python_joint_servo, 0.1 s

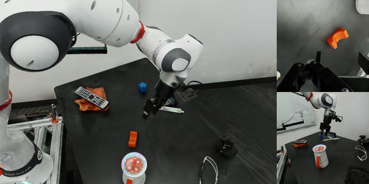R joints 3 26 11 -107 -9 102 -107, 483 92 129, -47 -19 -86, -69 -53 49, 68. Camera 342 -359 784, 14 66 -74, 98 -20 0
arm.servo_j([0.059, 0.454, 0.185, -1.868, -0.157, 1.782, -1.859])
arm.gripper.move(0.068)

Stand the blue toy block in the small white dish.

arm.servo_j([0.079, 0.494, 0.250, -1.860, -0.092, 1.909, -1.903])
